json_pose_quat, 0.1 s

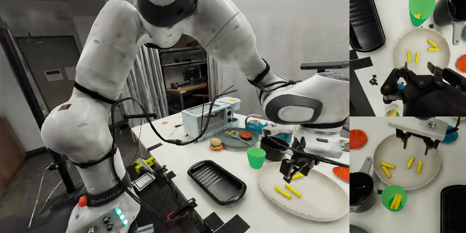R 556 -245 90, 5 16 -99, 98 -21 2, 70. Camera 61 -420 504, 40 86 -32, 87 -46 -16
{"arm": {"position": [0.556, -0.245, 0.090], "rotation": [0.044, -0.776, -0.626, -0.070], "gripper": 0.070}}

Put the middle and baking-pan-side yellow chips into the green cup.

{"arm": {"position": [0.550, -0.250, 0.078], "rotation": [0.068, -0.770, -0.630, -0.079]}}
